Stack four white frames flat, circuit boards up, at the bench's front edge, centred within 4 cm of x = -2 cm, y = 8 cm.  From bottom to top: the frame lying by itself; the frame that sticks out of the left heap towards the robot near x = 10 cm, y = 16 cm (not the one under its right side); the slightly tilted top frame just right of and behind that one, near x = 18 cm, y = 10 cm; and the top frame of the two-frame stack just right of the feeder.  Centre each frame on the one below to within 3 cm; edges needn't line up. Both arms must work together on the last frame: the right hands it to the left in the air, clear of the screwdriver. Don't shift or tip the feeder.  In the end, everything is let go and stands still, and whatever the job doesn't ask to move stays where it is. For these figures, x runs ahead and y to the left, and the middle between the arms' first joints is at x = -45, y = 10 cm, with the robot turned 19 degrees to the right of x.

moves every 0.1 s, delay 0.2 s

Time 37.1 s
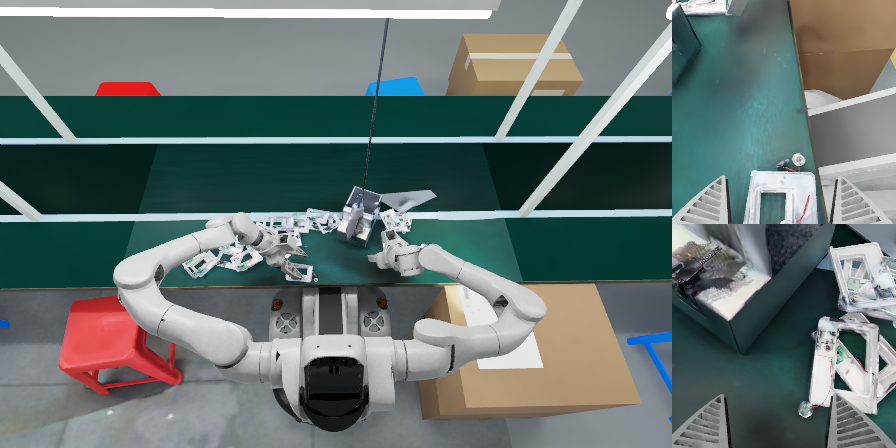C559 R554830411496590544598496517078e622747324 L473824395556583497493501400079e383706339

R506494506501503498500e501502497
R502498501
R501493506e500505498
R499485514504500500500e499509497
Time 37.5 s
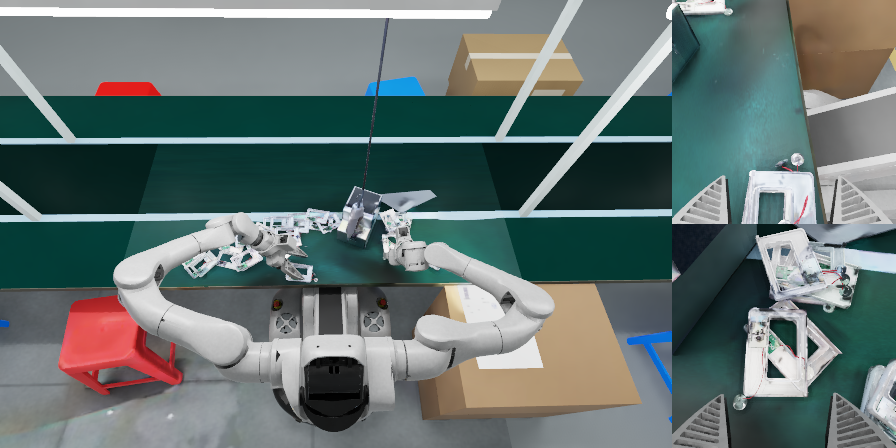C559 R561830411501590543599494510078e624741324 L473824395556583497493501400079e383706339

R499495505e499514494
R502519483495501499500e500510493
R502503497e500505497
R501495505e500505498
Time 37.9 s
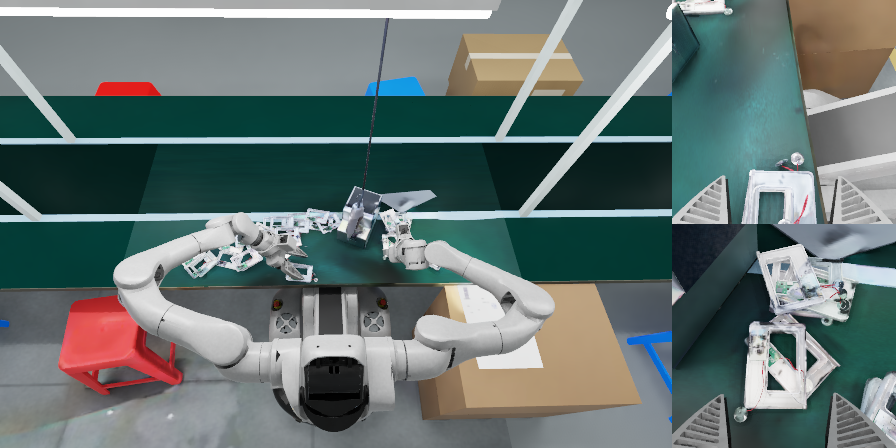C559 R561827414500589546599494511078e624741324 L473824395556583497493501400079e383706339

R500498502e500506497
Re500507497
Re500506497
Re500506497
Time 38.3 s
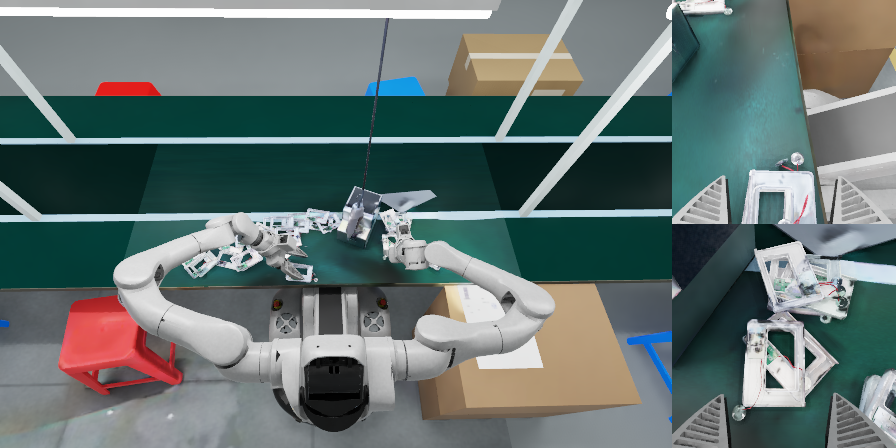C559 R561826415501588547599494510078e624741324 L473824395556583497493501400079e383706339

Re500506497
Re500506497
R498504511
R496508521500501500500
R494501533503501501500
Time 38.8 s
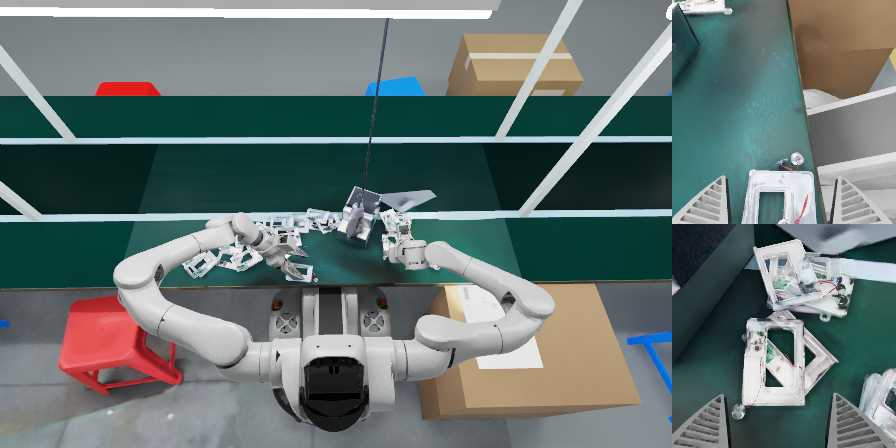C559 R561829414501590545599494510078e623741325 L473824395556583497493501400079e383706339

R494507525501501501500
R494509518
R495509512
R497510507
